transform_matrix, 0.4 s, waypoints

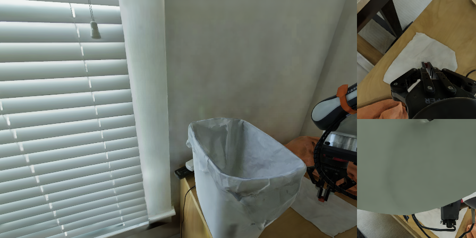R 483 -166 44, -25 33 -91, 78 62 0, 13. Camera 256 429 506, 88 -27 -39, -29 -96 -1
matrix: -0.565 0.785 -0.255 0.483 0.714 0.620 0.326 -0.166 0.414 0.002 -0.910 0.044; gripper: 0.013

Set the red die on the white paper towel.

matrix: -0.574 0.781 -0.247 0.483 0.717 0.625 0.309 -0.177 0.395 0.000 -0.919 0.029; gripper: 0.000
